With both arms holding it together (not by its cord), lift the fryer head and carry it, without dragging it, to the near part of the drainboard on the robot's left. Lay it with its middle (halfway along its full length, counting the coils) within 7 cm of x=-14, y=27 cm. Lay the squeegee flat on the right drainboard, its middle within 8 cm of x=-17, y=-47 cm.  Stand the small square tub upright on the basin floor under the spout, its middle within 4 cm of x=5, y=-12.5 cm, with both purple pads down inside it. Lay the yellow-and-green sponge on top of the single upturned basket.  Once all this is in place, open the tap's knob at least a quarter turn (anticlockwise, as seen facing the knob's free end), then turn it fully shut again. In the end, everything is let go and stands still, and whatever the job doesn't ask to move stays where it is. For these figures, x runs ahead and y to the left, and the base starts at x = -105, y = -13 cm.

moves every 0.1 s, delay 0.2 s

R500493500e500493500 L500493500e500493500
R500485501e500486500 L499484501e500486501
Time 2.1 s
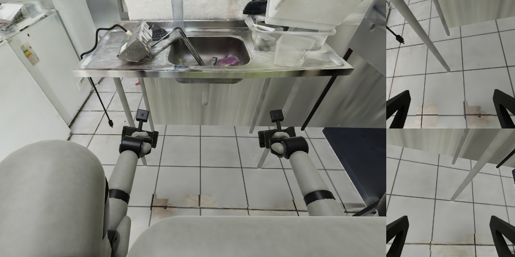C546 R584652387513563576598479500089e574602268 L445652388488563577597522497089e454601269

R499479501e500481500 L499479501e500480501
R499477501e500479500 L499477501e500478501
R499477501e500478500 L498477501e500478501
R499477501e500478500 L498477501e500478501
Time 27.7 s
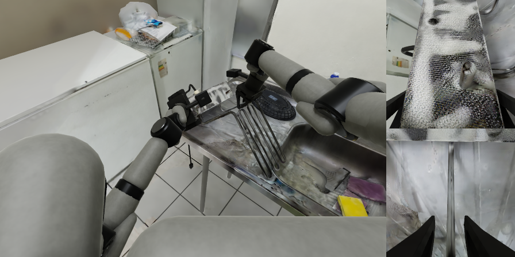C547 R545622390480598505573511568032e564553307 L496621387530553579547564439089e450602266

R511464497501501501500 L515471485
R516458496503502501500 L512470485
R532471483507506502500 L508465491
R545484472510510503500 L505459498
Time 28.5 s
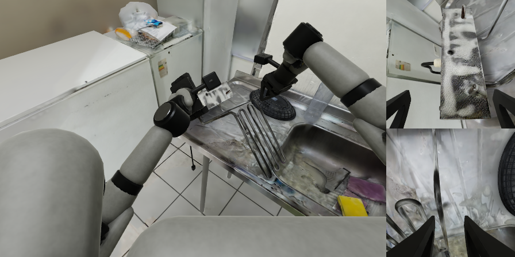C547 R567605376478594527584505554032e594564288 L496597381532556577550559436089e446598268

R553509458509514501500 L447493482489498489500e479498482
R550514456507514502500 L447498480488499489500e481497483
R546520455505514502540 L448493481489499489500
R543524455504514502540 L449492482489499489500
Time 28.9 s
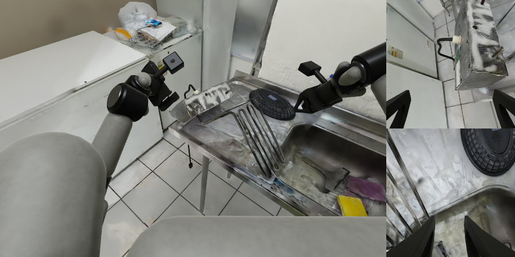C547 R590604361483586547594500535032e605579265 L473591376539560569561540431089e438597265

R537529456503514502540 L451493482489499488500
R535531458503515502525 L446493483489498488500
R534533459502515502513 L449494484489498489500
R536532460501516502500e479517458 L452493485490498489500e476479495
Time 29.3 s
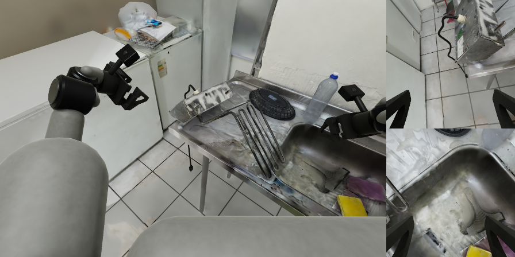C547 R609614343495583555599498512087e602592244 L450587369548563561567518428089e433595261

R536532461501516502500e479513462 L463492489492499492500e475478494
R538533461501517501500 L470492492495499496500
R534538463499515501500 L489494496498501497500
R531541466497513501500 L497497499e489489496
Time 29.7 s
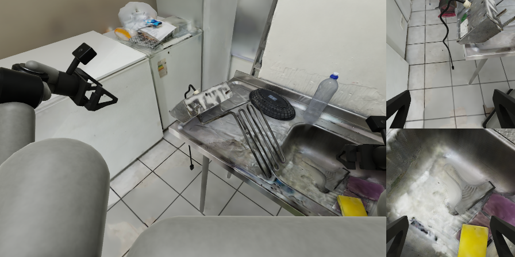C547 R624627327507582556599499489089e593599230 L434586363554565554570500429089e426589259

R524541475495509501500 L502497500e488488495
R518540481493506501500 L498498501
R509541489492502503500e509495502 L498499500
R506543491490501503500e512493506
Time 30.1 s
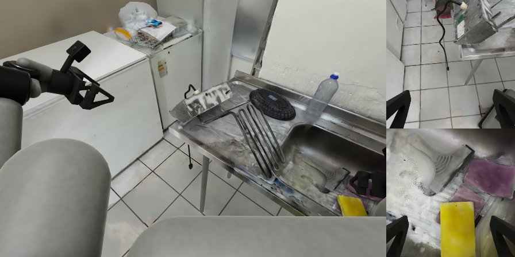C547 R635645315513587548597500474089e588602224 L434585363556564553570499428089e423586258

R505535494491500502500 L499498501e493492497
R504526500494499501500 Le492491496
R505508505
R503498507
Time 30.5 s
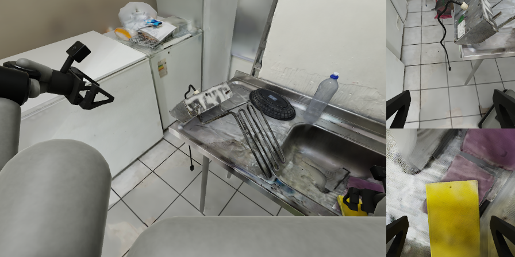C547 R636662310509593535596501473089e591601225 L434585363555564553570499429089e422585257

R502494506
R501494507
R501494506
R501495506
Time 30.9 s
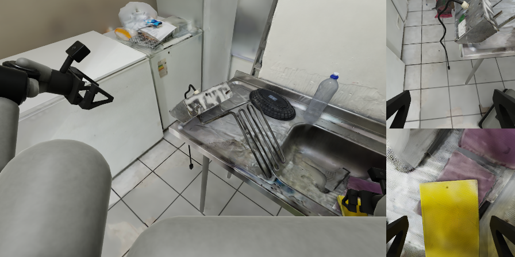C547 R637663310509593535596501473089e592600226 L434585363555564553570499429089e421585257

R501496505
R500497503
R500498501
hold
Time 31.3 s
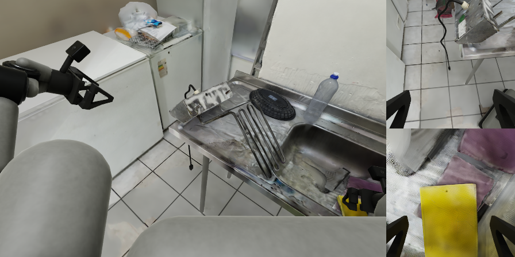C547 R637662311510593536596500473089e592600227 L434585363555564554570499429089e421584257

hold
hold
hold
hold
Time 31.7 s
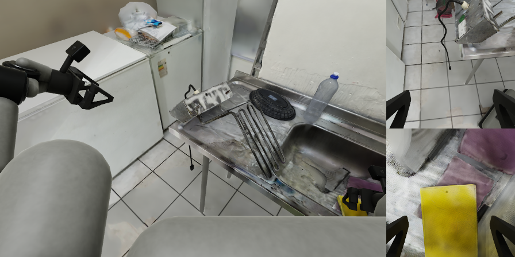C547 R637662311510593536596500473089e592600227 L434585363555564554570499429089e421584257

hold
hold
hold
hold
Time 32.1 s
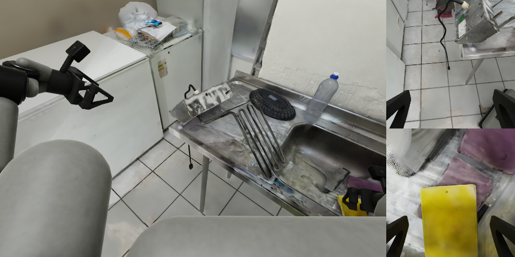C547 R637662311510593536596500473089e592600227 L434585363555564554570499429089e421584257

hold
hold
hold
hold
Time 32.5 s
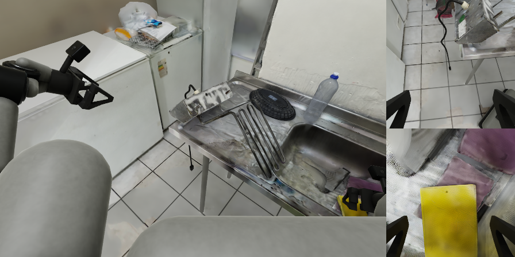C547 R637662311510593536596500473089e592600227 L434585363555564554570499429089e421584257

hold
hold
hold
hold
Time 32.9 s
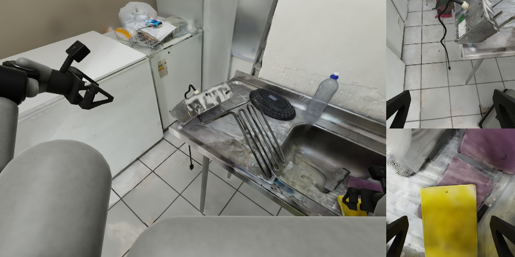C547 R637662311510593536596500473089e592600227 L434585363555564554570499429089e421584257

hold
hold
hold
hold
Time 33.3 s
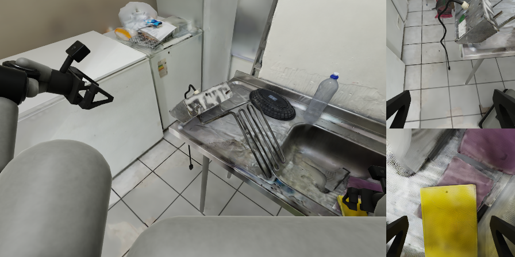C547 R637662311510593536596500473089e592600227 L434585363555564554570499429089e421584257

hold
hold
hold
hold
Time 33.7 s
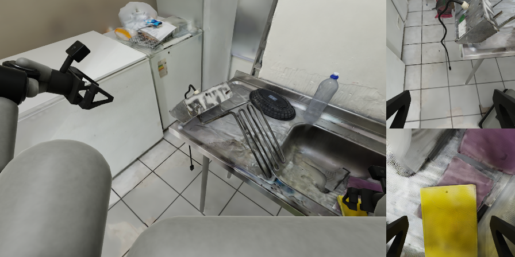C547 R637662311510593536596500473089e592600227 L434585363555564554570499429089e421584257

hold
hold
hold
hold
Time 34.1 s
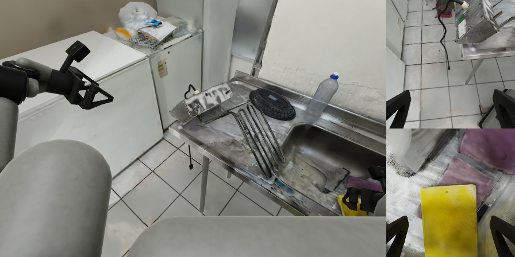C547 R637662311510593536596500473089e592600227 L434585363555564554570499429089e421584257

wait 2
R499510501499498500500
R499521503499495500500
R499526501499496501500
R500523498
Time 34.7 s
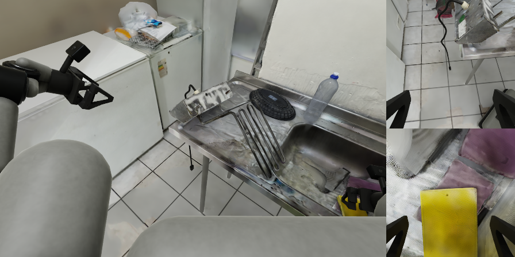C547 R637666313509593536597499477089e592600227 L434585363555564554570499429089e421584257

R499512501500500500460
R498503501500500500460
R499500501500500500460
R499500500500500500460
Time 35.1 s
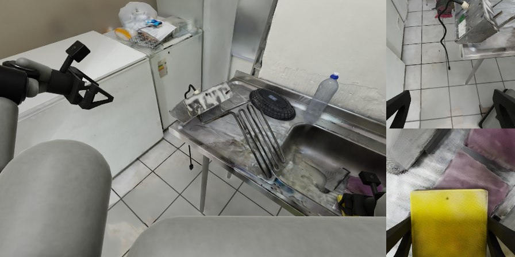C547 R638672312509593535598499478071e593600228 L434585363555564554570499429089e421584257

R499500501500500501460
R499500500500500501460
hold
hold
